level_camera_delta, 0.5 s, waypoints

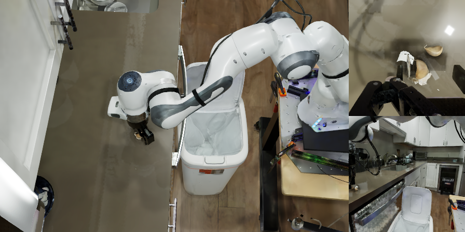R -107 1378 626, 4 100 -3, 60 -5 -80, 72. Camera 1403, 1 89 45, 100 -1 0

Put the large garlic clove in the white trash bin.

R489509508504502504499
